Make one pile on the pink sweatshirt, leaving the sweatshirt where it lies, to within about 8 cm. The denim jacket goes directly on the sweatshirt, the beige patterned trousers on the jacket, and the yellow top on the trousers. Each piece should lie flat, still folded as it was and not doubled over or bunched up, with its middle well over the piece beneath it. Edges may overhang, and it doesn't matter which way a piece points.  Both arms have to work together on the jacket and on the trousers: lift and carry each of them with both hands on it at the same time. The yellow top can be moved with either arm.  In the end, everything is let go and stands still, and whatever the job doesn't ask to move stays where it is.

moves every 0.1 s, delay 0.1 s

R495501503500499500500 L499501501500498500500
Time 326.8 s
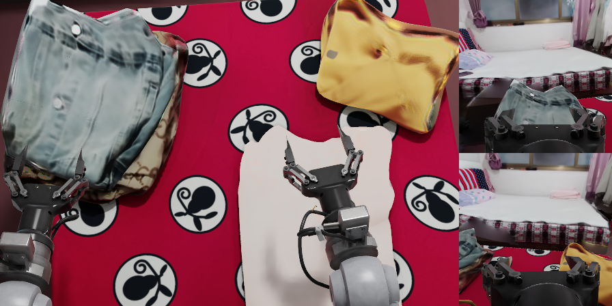C570 R535784364480529594598497522088e562776204 L427781354504527596600503495088e418774192

R490502506499498500500 L498502502499496499500
R479503512498496499500e519501521 L498505505498493499500
R472504517498495499500e523501529 L497506508498490499500e505505513
R477504514499495499500 L500505507498492498500e496502512
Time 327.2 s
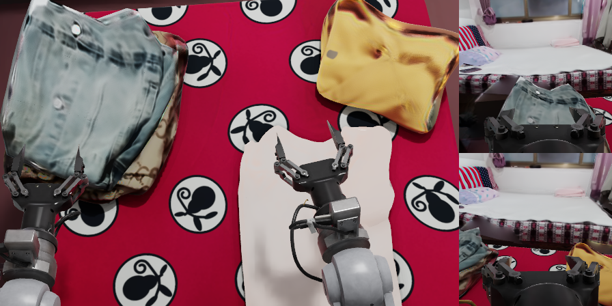C570 R529785367477530592597497525088e565776208 L425783355496528596600502503088e421776194

R477506514498495499493 L501506506498493499491
R473507517498495499493 L497507507497490499491
R468504520498494499494e510500535 L498509508497488498493e511506519
R478505513498496500500e515498526 L499504507499492498500e494502516
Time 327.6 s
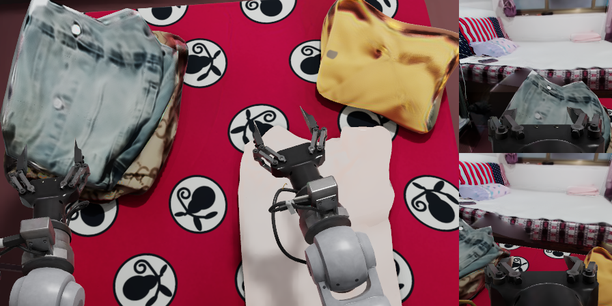C570 R518787373471533590595497532082e567777219 L423786357483532593598501517080e424778199

R481504514499496498495 L501504507498494499495
R474506516498495499500 L496506507497490499495
R468505520498494499500 L498507509498489498500e512505522
R478504513498496500500e505497526 L500505506499493499500e495501518
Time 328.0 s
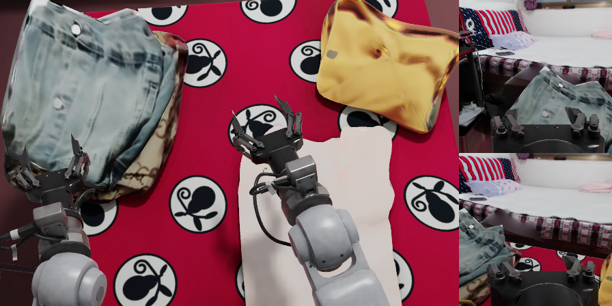C570 R508788379465535587592496538078e569777230 L422788359472536589595499531075e427779205

R478505513498496500500e507495527 L499505507498493499495
R476506516498495498500 L497506508497490499495
R469505520498494498500 L499507509497489498500e511503527
R478504513498496499500 L499505506498493499500e494500521
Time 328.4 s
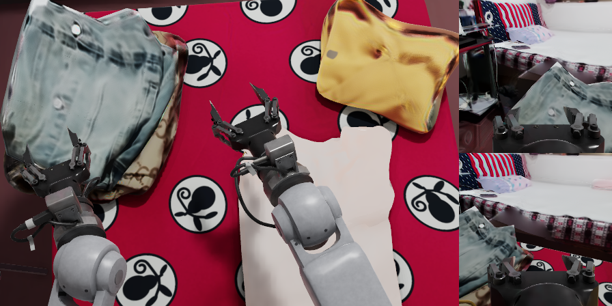C570 R498790385460538583589497545077e569776241 L420791361461539583590499543071e431781213

R478505513498496500492e500494525 L499504507499493499495
R473507516498495500492e500491531 L496506507498490499495
R471505520498494498494 L498508509497489498500e510499529
R482505514498496498500 L497505507498492499500e494497524
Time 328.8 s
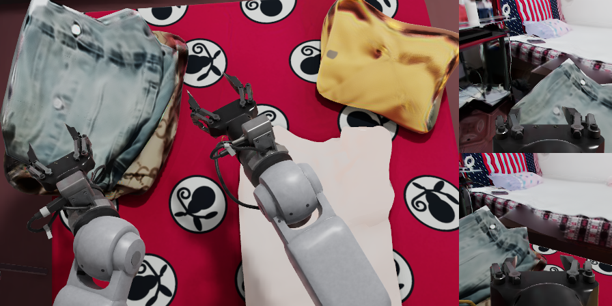C570 R487792390454540579586498551071e567773252 L419794363451543576584499555066e434781221

R478504513498496500495 L498504509498493500495
R472507516498495500495 L496508508498491499495
R467505519498494499500e492485536 L497509509498489498500e506495529
R479504513498496499500e501486528 L496506506498492499500e493495524
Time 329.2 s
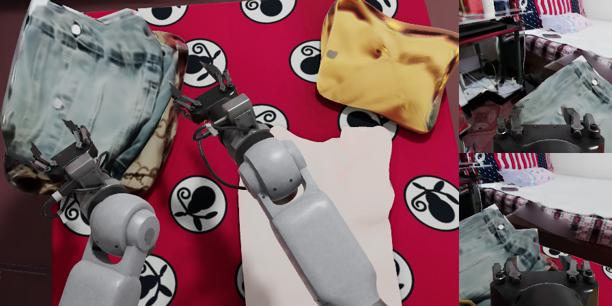C570 R477794396449543575582499557066e563771262 L418797366442546568576499565062e435780231

R482504515499496498500 L496506510498496499500
R478508518498495498500 L492512510497495498500
R469505520498494499500 L490516510496494497500e494493523
R479504513499497500500 L494511507498496498500e487493519
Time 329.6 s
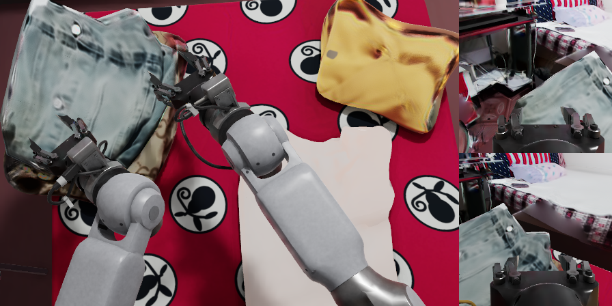C570 R467795402445545570578499563066e560765273 L416801369439550561570499571061e435778239

R481508513498497499493e492483525 L493507507499498500500
R475513516497496498493e488477532 L495511506498499499500
R475508521498496497495 L494511506498499498500
R483508512498497498500 L495507505e487495509
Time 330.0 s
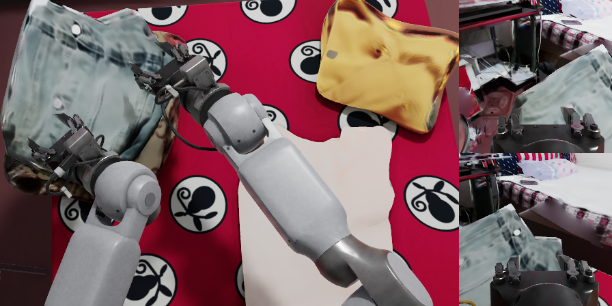C570 R457798408441548565574500567060e554759283 L413805371438553557568500574061e431776244

R489512509498499498500 L498503503e485495508
R491514509497499498500 L498499502
R489512508497499499500e489485516
R493508508499500499500e493485514 L499500501
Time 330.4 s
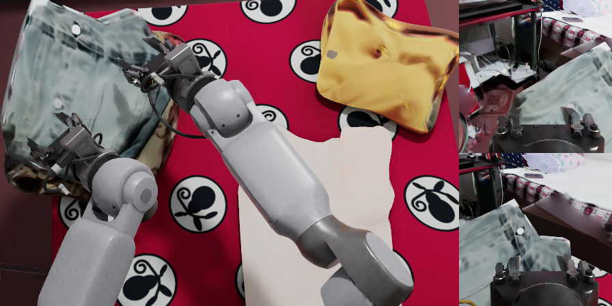C570 R451802412441551562573501569060e547754289 L412807372438554557568500574061e428775246

R496508506499499497500 Le491496505
R494507504 L499500501e489496505
R494505504
R495506503 L501501500
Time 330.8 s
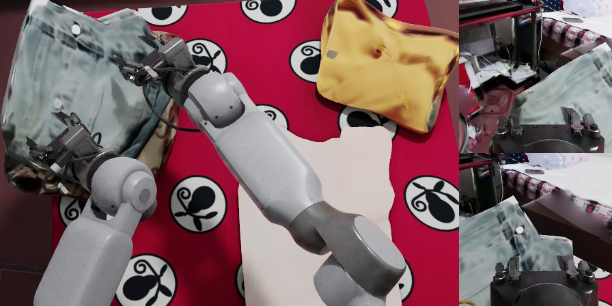C570 R449805414441553561572500569060e544749293 L412807372438554557567500574061e426774247

R495506503499500499500
R495504504e494488509
R496501502e498490508 Le492497504
R501501502 Le493497504
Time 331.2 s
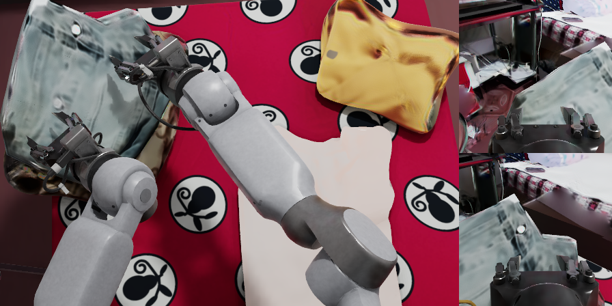C570 R447807415441554560572501569060e541747295 L412807372438554557567500574061e425774247

R503501502
R503500502
R502500501
hold
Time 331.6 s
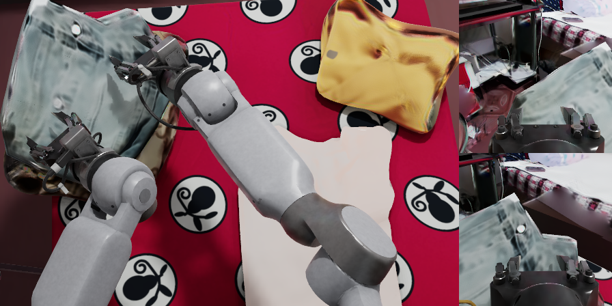C570 R447807415442554560572500569060e541746296 L412807372438554557567500574061e424774248

hold
hold
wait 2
R501502501499499500500 L500503500499500499500
R501505501 L501506499
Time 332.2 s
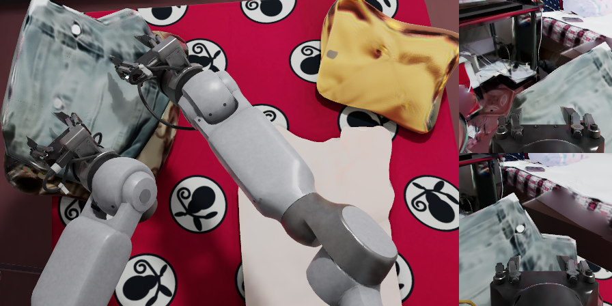C570 R448807415441554560572501570060e542746296 L412807372438554557567500574061e424773248

R501506501 L501507499
R497508498 L502507500500499500500
R496507498500498500500 L503508499
R497508498e497494504 L503508499e498498504
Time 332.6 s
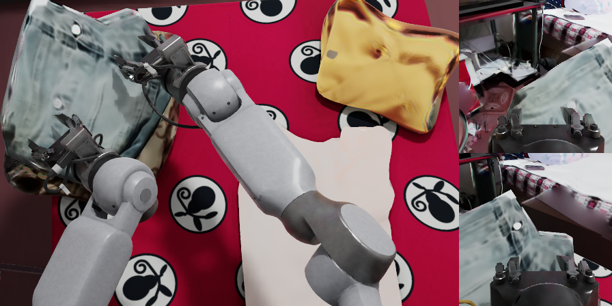C570 R449809416441555560572501570060e541745296 L412810372438555556567500575061e424773248

R498507500 L502507500e495497504
R499508500 L500507500
R498507499 L500506500
R495507497 L500507500
